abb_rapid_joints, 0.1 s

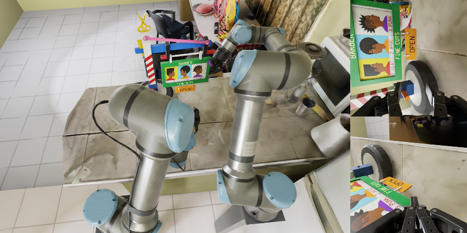R joints 78 -49 68 -78 -60 -31, 661 -174 121, -29 58 -76, 7 -78 -62, 0. L joints -123 -123 -135 49 125 -286, 478 20 128, 91 7 -40, -40 -1 -91, 51. Camera -155 49 945, 56 -3 -83, -9 -100 -3
T_ROB_R: MoveAbsJ [77.6,-49.4,68.3,-78.4,-59.6,-31.0], vmax, fine, tool0;
T_ROB_R: g_MoveTo 0.0;
T_ROB_L: MoveAbsJ [-122.6,-122.9,-134.6,49.4,124.8,-285.7], vmax, fine, tool0;
T_ROB_L: g_MoveTo 51.5;

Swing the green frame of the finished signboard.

T_ROB_R: MoveAbsJ [77.5,-49.8,68.8,-81.2,-58.8,-32.0], vmax, fine, tool0;
T_ROB_L: g_MoveTo 51.4;
